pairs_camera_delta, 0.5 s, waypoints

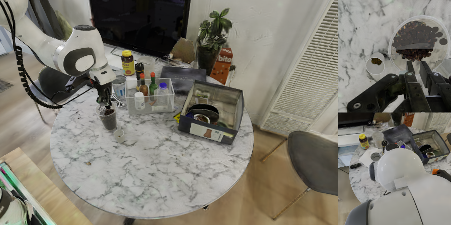R -275 -34 851, -1 70 71, 7 -71 70, 16. Camera 735, 3 -71 -70

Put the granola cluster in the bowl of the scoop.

position x=-31 y=+94 z=-95 rotation rx=-0.5 ry=+8.6 rz=+8.6 grip=+1
